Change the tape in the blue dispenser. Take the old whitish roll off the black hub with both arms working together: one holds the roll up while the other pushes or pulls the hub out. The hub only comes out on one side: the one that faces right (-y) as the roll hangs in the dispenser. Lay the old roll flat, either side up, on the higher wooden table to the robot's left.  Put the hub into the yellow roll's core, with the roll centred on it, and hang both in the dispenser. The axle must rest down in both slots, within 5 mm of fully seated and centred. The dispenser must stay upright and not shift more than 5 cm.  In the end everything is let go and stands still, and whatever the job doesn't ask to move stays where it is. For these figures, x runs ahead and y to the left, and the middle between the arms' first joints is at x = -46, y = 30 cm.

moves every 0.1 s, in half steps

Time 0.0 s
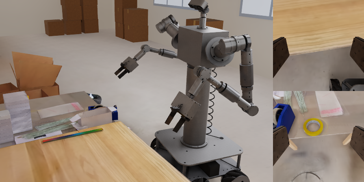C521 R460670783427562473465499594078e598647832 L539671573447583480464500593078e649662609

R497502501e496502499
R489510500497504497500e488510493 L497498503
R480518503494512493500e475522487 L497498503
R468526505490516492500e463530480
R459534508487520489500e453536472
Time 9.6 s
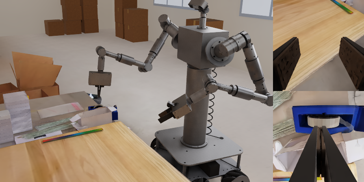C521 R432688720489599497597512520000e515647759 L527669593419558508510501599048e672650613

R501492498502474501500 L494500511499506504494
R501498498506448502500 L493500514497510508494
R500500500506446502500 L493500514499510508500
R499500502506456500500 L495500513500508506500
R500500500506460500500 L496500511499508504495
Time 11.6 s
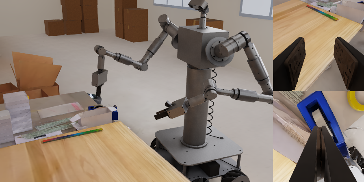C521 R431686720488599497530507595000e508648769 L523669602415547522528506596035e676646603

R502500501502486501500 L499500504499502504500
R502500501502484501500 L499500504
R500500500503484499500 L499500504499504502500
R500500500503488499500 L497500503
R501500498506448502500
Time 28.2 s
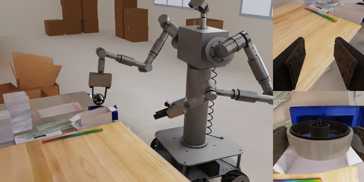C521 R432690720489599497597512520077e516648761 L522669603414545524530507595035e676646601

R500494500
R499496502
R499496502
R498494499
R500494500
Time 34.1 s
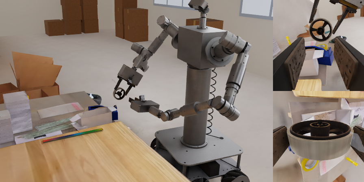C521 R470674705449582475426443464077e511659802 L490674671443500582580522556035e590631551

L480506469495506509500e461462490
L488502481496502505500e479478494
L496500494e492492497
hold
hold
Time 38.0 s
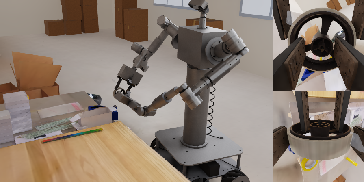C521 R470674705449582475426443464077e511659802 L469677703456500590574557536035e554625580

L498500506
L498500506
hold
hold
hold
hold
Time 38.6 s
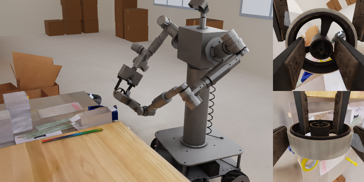C521 R470674705449582475426443464077e511659802 L468677704456500590574557536035e553625581

L500500500500500500490
L498500499500498500490
L500500500500500500481
L500500500500500500482
L500498500500500500483
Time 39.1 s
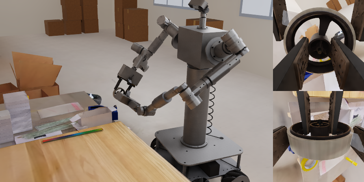C521 R469674705448582475426443464077e511659802 L468677704456500590574557536025e553625581

L500500500500500500490
L500500500500500500490
L500500500500500500490
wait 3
R499500504 L503500497
R498500506 L502500494
R498500506 L502500494
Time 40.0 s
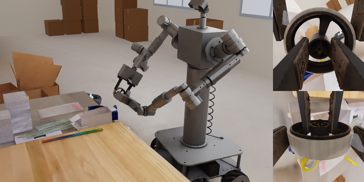C521 R470674705448582474426442464077e511659802 L469677704456500590574557536025e554625581

R498500506 L502500494
R498500506 L502500494
R499500504 L502500494
R499500504 L502500494
R499500504 L501500496
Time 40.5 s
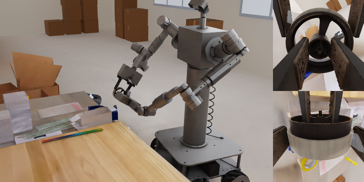C521 R469674706448582474426442465077e511659804 L469677703456500590574557536025e554625580

R497500503 L501500496
R499502504 L501500496
R499500504 L501500496
R499500504 L501500496
R497500503 L500500494
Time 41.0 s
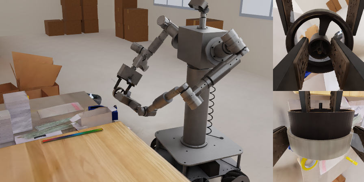C521 R469674707448582475426442465077e511659804 L469677702456500590574557536025e554624579

R499500504 L502500494
R499500504 L502500494
hold
hold
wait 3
L505496481e507494481
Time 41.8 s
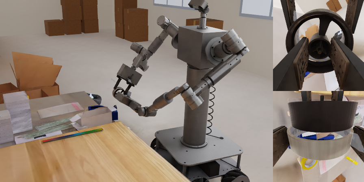C521 R468674708448582475426443465077e511659805 L470676700456500590574557536025e556623575

L521486433e522478440
L541472379e545456395
L558458349e567438371
L569450348e578428375
L565452375e574430399
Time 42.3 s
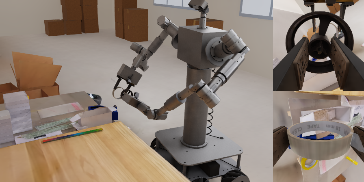C521 R468674708448582475426443465077e511659805 L483666669456500590574557536025e568612552

L546466421e551452438
L520486469e522480474
L505498493
hold
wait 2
R502504494499498497490e502500501
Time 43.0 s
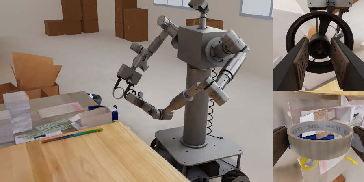C521 R468674708449582474426443465077e512659805 L488663662455500589573557536025e574606545

R508518479495494492490e510504502
R515534461488490485490e523510502
R523546443482488479490e533514502
R528550431476488474490e540516502
R530550424469490469490e548518503
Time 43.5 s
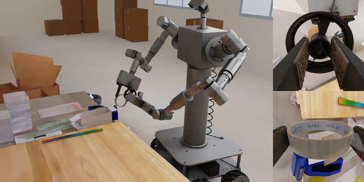C521 R473684694466584457420450465076e519662806 L488663662455500589573557536025e574606545

R528548423463494467490e552518502
R521540425459500468490e556516504
R508532433456508469490e557514502
R495526445458514470490e555512501
R480520461461518473490e551510500
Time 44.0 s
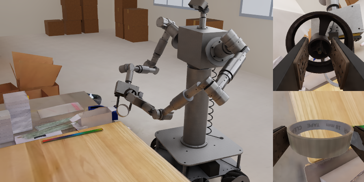C521 R475693677485568428408464486076e532665806 L488663662455500589573557536025e574606545

R473518475465520479490e547508500
R470518489473522481490e540506502
R474516497481518487490e528504500
R483508500488510493490e517502500
R494504500495504496490e506500500
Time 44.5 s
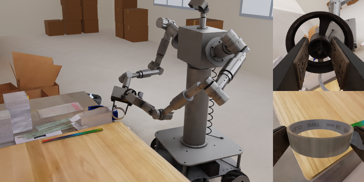C521 R469696674481555419403475505076e540667806 L488663662455500589573557536025e574606545

hold
hold
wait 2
R499502491496504499490e509502493
R496510471486516491490e529504474
R495520451478528483490e553504456
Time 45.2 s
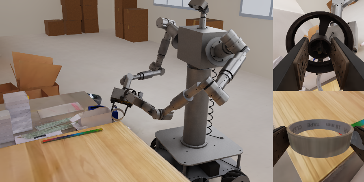C521 R467698670476550417403480515076e544667803 L488663662455500589573557536025e574606545

R497532444474534478490e566502441
R502538448474536478490e570496438
R506538460480534480490e562494448
R509526476488522485490e540494466
R506510489496508494490e518496487
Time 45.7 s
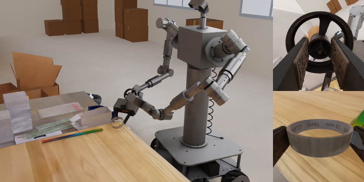C521 R468706660462541417409500542076e558666791 L488663662455500589573557536025e574606545

hold
hold
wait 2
R500508500
R500514500
R499516502
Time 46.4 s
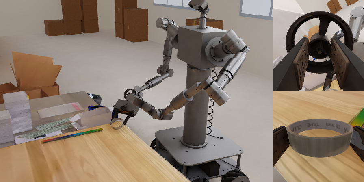C521 R468708660462541417409501542076e558666791 L488663662455500589573557536025e574606545

R499514502
R500508500500500500514
hold
hold
hold
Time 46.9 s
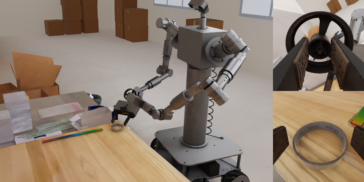C521 R468709660462541417409501542079e557666792 L488663662455500589573557536025e574606545

hold
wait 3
R502490505
R503478510
R503474510
R507476511e508500512
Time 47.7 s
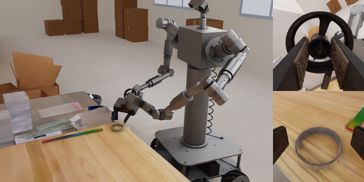C521 R468704662461541417409500542079e559666792 L488663662455500589573557536025e574606545

R506476513e507502515
R505482510
R503480510
R505476510
R505476510
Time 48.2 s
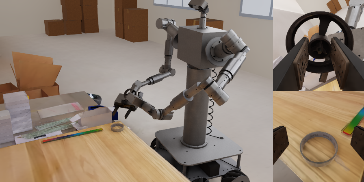C521 R470698665461541417409500542079e562666794 L488663662455500589573557536025e574606545

R505476510
R505474510e503500514
R505478510e499502515
R502490507
hold
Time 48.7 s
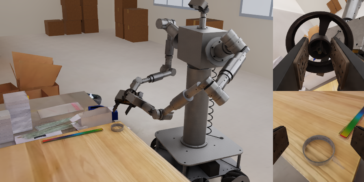C521 R470693666461540417409500542079e563666796 L488663662455500589573557536025e574606545

hold
hold
R497500501499502497500e500500500
R490496509498506495500e503500499
R479494518495510490500e503500499
R469490527494514483500e501500498
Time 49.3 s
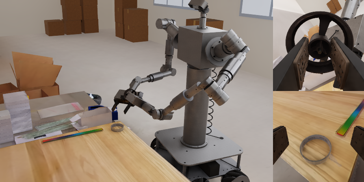C521 R468692669460541418412507547079e563666796 L488663662455500589573557536025e574606545

R461488537491518478500e501498496
R453486547490522475500e501498496
R448486555490526471500e501498496
R443486562488528470500e501498496
R440486570487532467500e501498496
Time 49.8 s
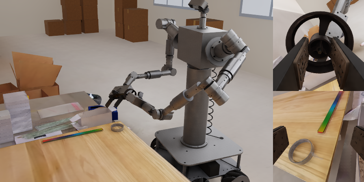C521 R454689683453544424430534563079e564666795 L488663662455500589573557536025e574606545

R441486578487534467500e501498496
R442488583487536467500e503498497
R445492586485536467500e503498497
R448492589484536468500e503498497
R454494590486538469500e503498497
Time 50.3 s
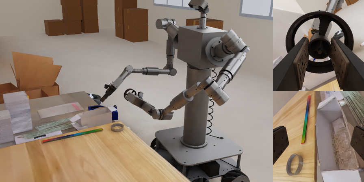C521 R440686706443550435469560573079e564665794 L488663662455500589573557536025e574606545

R459494587485536471500e503498497
R465496583486534475500e503498499
R471498579487532478500e503498499
R477498568490528481500e503498499
R482498555490522486500e501500498
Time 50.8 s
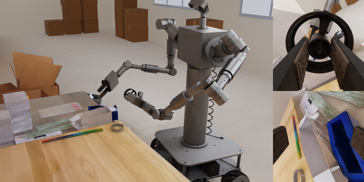C521 R432685725437555445503572569079e565665793 L488663662455500589573557536025e574606545

R487500540493516489500e500500500
R493500525496510494500e500500500
R497500509e502500501
hold
hold
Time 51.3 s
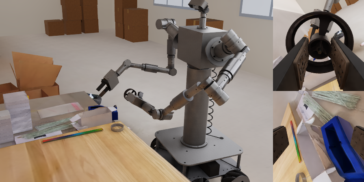C521 R431685730436557448510573567079e564665793 L488663662455500589573557536025e574606545

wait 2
R491510512498506495500e496500500
R468540541488522485500e487502500
R444574577479540475500e478502501
R433592601475552469500e471502502
R437594607472554471500e470502502
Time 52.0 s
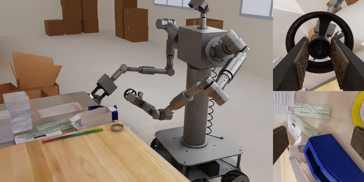C521 R420702747433562459544578545079e561665794 L488663662455500589573557536025e574606545

R451580591477546476500e474502501
R471552560484528486500e483500500
R490518522493510495500e492500499
R499502504
hold
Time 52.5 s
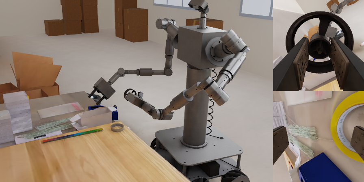C521 R415711758432564465557577529079e558665794 L488663662455500589573557536025e574606545

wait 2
R499520497e498500499
R500556496e499500504
R501564496e498500506
R503534499e499500502
R500506500
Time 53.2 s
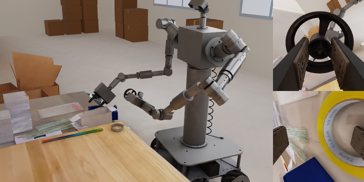C521 R415721757432564465558576529079e558665794 L488663662455500589573557536025e574606545

hold
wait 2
R511500506
R521500512
R527502514
R527502512
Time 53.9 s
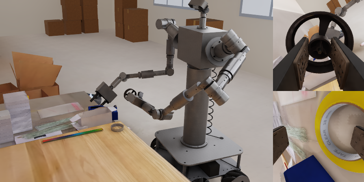C521 R418720759431564465557577529079e561665795 L488663662455500589573557536025e574606545

R526502512
R525502513e523498524
R516502508e513500524
R515502510
R517500511
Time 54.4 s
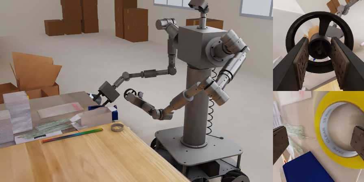C521 R423719762431563465557577528079e566665799 L488663662455500589573557536025e574606545

R516502508
R508502503
hold
R500488500
R500476500
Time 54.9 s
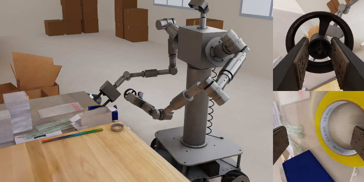C521 R425718762431564465557577529079e567665799 L488663662455500589573557536025e574606545

R500472500e498500512
R500484500e496502516
R500482500
R499476497
R498472499
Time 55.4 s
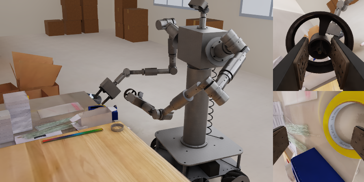C521 R425712762432564465557577529079e568665801 L488663662455500589573557536025e574606545

R500482500
R500492500
hold
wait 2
R515504506499498497500e512498502
R556510523498494495500e543490512
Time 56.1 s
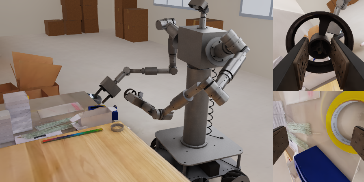C521 R427710763433564463557577529079e570664801 L488663662455500589573557536025e574606545

R600510541494488493500e580480521
R626502551491484495500e602468525
R626486551491484497500e604460524
R606476541492488499500e588460516
R569478528493492502500e557472508
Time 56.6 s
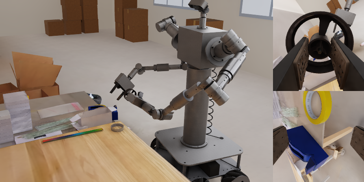C521 R455708774440563451555577532079e591656806 L488663662455500589573557536025e574606545

R527492512e523488502
R505498504
hold
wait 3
R501502498e499500497
R498506493497498501500e497502497
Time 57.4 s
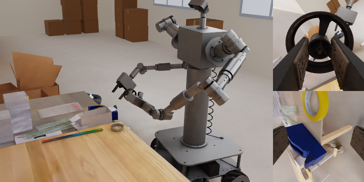C521 R458707775440562449554578531079e594655806 L488663662455500589573557536025e574606545

R497510486495494502500e492504497
R497514480492492504500e488506498
R496518477489490507500e485508494
R493520474486488510500e481510493
R490518471483490511500e477512494
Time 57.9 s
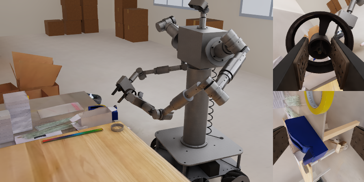C521 R456712769441553439546584528079e590657805 L488663662455500589573557536025e574606545

R485516471482490513500e475512493
R482516474482492515500e471512491
R479514477480496518500e472512490
R477514483482500521500e470512489
R474514490482502521500e468512488
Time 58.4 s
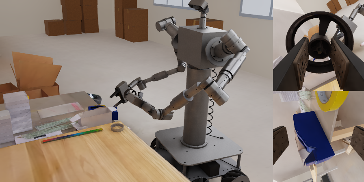C521 R451716763437532429530594516079e583660802 L488663662455500589573557536025e574606545

R472512496482506521500e466512487
R470512502484510520500e468510488
R471516509486514520500e471510487
R472520513489516519500e471508487
R475522516492518516500e471508487
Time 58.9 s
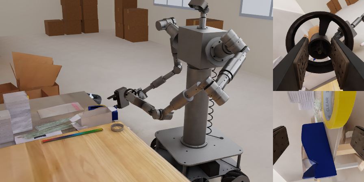C521 R444721765426511434512599503079e575663799 L488663662455500589573557536025e574606545

R478522520494520515500e474506488
R482524521495520513500e474506488
R486526520497518509500e476504489
R489524519497516508500e479504492
R490520515498514506500e483502494
